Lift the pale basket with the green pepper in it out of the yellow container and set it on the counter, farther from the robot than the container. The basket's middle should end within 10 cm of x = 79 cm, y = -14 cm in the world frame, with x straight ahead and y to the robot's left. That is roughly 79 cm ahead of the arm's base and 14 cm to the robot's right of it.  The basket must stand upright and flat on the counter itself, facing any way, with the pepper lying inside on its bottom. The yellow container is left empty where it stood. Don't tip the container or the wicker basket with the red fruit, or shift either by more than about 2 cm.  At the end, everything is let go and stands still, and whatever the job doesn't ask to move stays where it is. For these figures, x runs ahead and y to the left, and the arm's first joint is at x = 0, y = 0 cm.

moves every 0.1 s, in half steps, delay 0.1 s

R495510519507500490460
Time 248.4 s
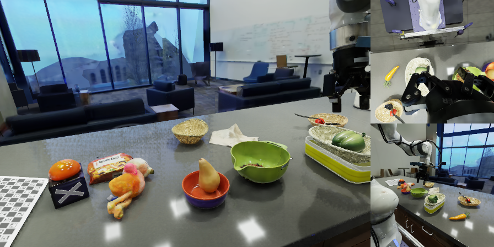C519 R610544381505597475402499480087e646457287

R488518540513502480460
R482530562520502467460
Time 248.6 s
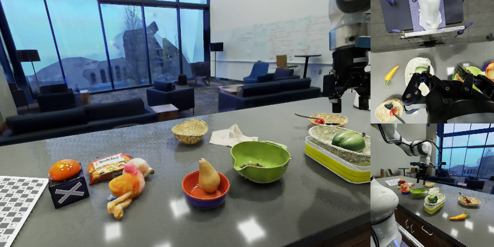C519 R609545383507597477402502480075e645457288

R476536577524504459460
R475540585526504455470
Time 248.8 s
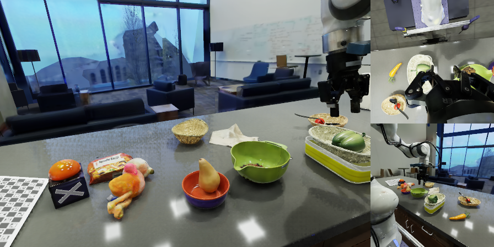C519 R609547386513597481402510480060e644456290

R474538591526506455480
R476540594526506455489
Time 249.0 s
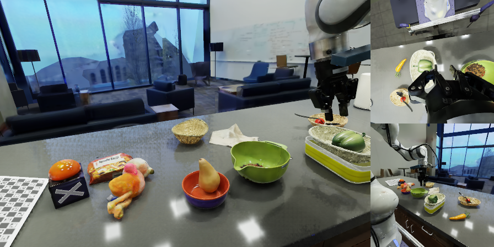C519 R606551392527596490405525482036e640455296

R480542596526508455500
R486546597526508455500
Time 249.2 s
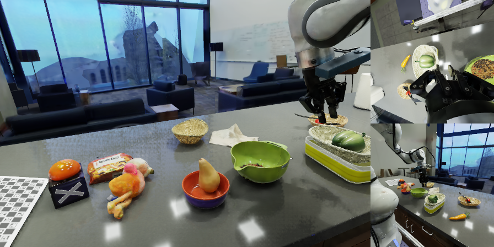C519 R605554398538592496408537485034e637454302

R489552594527508456500
R498556582522506466500
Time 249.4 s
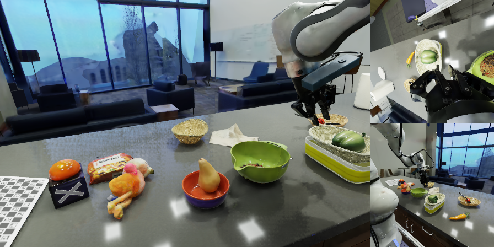C519 R605557402547589500412546488034e634454307

R505560569516504478500
R507540548509504488500
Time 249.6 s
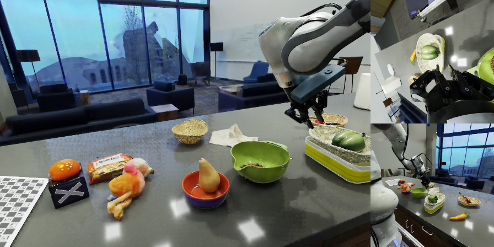C519 R604561407554584504417555491034e631455315

R507520532506504495500
R503500523506502498500
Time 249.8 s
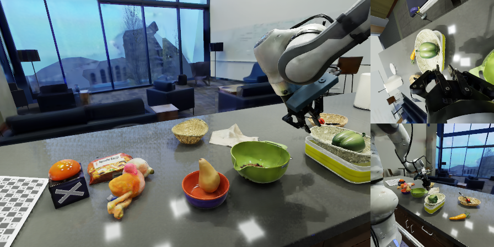C519 R605566410557582505418557492034e629456319

R501490517
R498490514
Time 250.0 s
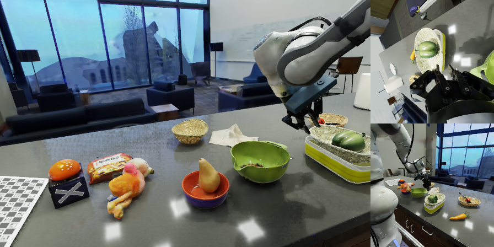C519 R605566411557582505419558493034e629456321

R501492512
R502494509
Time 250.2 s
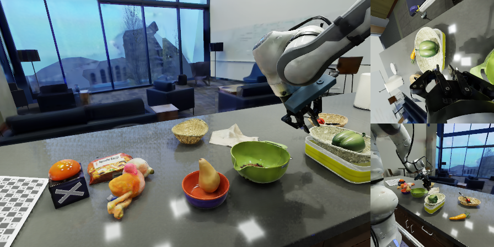C519 R605566411557582506419558493034e629456321

R502496506
hold
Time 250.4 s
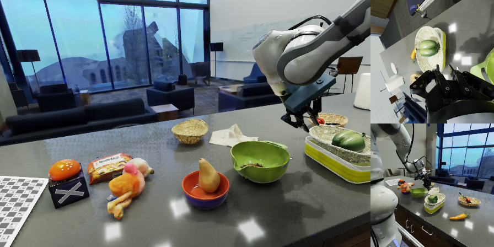C519 R605565412558581506419558494034e629456321

hold
hold
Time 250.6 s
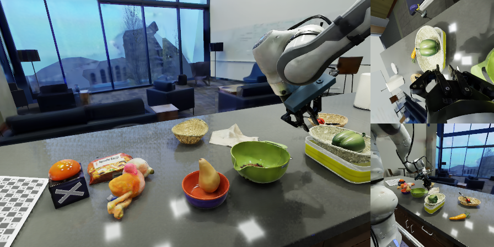C519 R605565412558581507419558494034e629456321

hold
R514526499498502501500
R528550501494504502500
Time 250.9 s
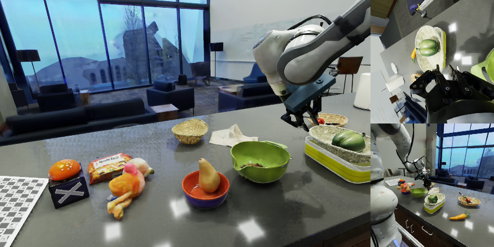C519 R605565412557582507419558495034e629456321

R541574501494506502500
R548590501494506502500
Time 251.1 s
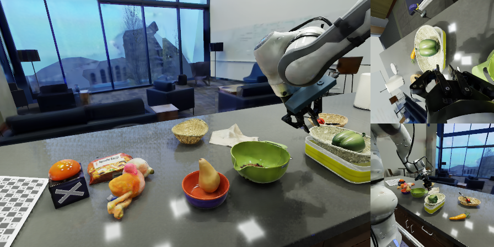C519 R607567413557582506418557495034e629456322

R543580500
R533566497
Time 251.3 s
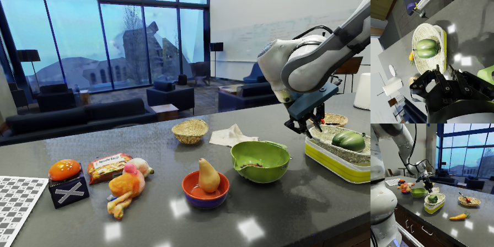C519 R611575413557582504418557495034e629457325

R519540495
R511522494
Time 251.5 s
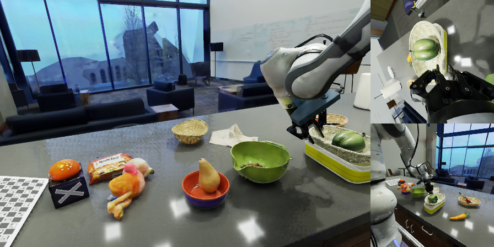C519 R613578413557582503418557495034e629457327

R506510495500500500493
R506506495500500500493
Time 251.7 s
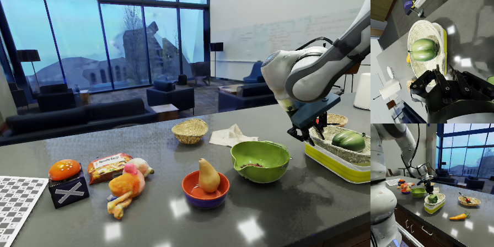C519 R613579413557582503418557495034e629457327

R506506495500500500485
R506508495500500500490
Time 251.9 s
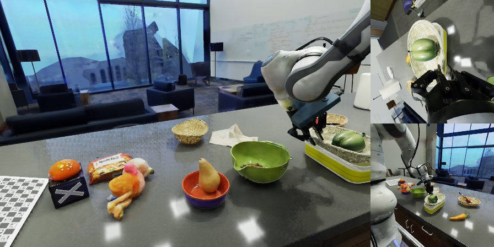C519 R613579413556582503418557495026e629457327

R506508495500500500475
R505506496500500500482
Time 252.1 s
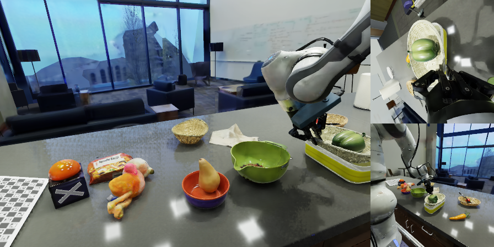C519 R614580413556583503418556495016e629457327

R502502496500500500485
R499498498500500500493
